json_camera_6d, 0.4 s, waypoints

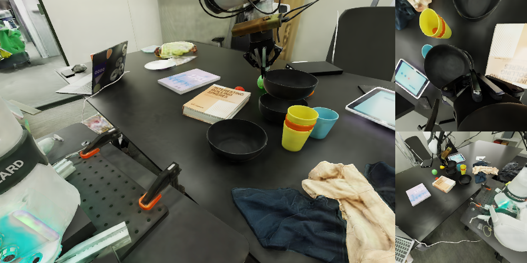R 235 -201 688, 24 86 45, -83 -6 56, 3. Camera 407, -3 -81 -59
{"arm": {"position": [0.235, -0.201, 0.688], "rotation": [-0.509, 0.503, -0.698, -0.828, -0.063, 0.558], "gripper": 0.003}}

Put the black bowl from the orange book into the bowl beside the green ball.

{"arm": {"position": [0.241, -0.203, 0.700], "rotation": [-0.509, 0.516, -0.689, -0.828, -0.076, 0.556], "gripper": 0.000}}
